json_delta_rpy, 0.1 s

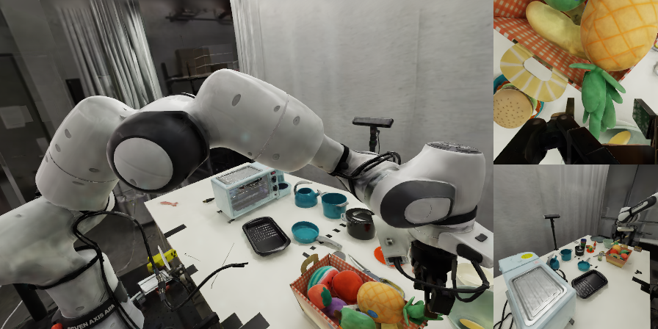R 577 -448 147, -2 2 -100, 83 56 0, 61. Camera 121 -551 636, 51 80 -33, 80 -58 -16

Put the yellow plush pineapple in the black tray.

{"arm": {"position": {"x": -0.7, "y": 0.3, "z": -4.4}, "rotation": {"roll": -0.1, "pitch": -0.1, "yaw": -0.1}}}
